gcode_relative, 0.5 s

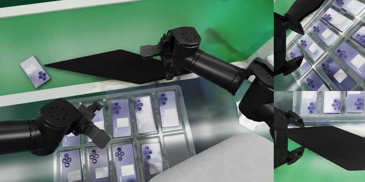R 537 -119 14, 0 3 -100, 100 1 0, 83. L 345 239 59, 16 -4 -99, -66 74 -14, 92. Camera 169 72 878, 31 -5 -95, -15 -99 0

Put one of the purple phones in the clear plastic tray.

T1 G91 G1 X9.9 Y-8.9 Z-3.5 A-0.2 B0.1 C-6.6 S46.1
T2 G91 G1 X2.9 Y1.3 Z3.7 A-3.5 B2.8 C13.9 S92.4
